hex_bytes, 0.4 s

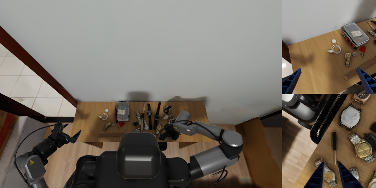R 210 1065 191, -14 98 -11, -57 1 82, 24. L -439 887 198, 34 58 74, 92 -4 -40, 101. Camera 1143, 0 89 45, 100 0 0

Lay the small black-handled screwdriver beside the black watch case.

6EC7A17487ED86680FC3B800800800800800800000
